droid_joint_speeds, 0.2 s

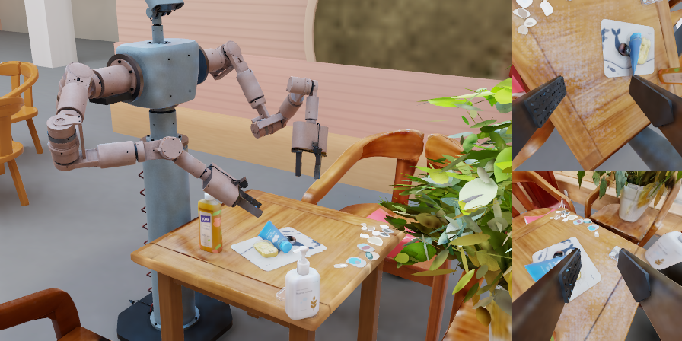R joints -31 46 19 -101 50 41 24, 567 -216 208, 63 49 -61, 61 -79 0, 45. L joints -124 -93 116 -100 -30 107 -20, 520 192 185, 18 -41 -89, -40 -86 31, 82. Camera 1412 -1486 888, -52 78 -34, 83 56 0

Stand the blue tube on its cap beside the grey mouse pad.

[0.18, -0.33, 0.05, 0.11, 0.32, 0.21, 0.00, 0.25, 0.46, -0.29, 0.15, -0.05, 0.21, -0.51, -0.03, 0.00]
